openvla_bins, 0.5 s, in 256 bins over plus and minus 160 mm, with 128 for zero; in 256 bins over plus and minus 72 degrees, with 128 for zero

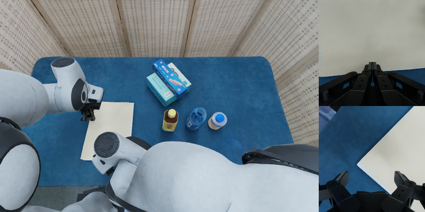R -157 212 757, -5 34 94, -68 -70 21, 85. L -320 54 807, -3 60 80, -2 80 -60, 1. Camera 838, 2 -37 -93

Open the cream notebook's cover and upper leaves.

124 131 132 128 128 127 255 129 128 128 128 128 128 0
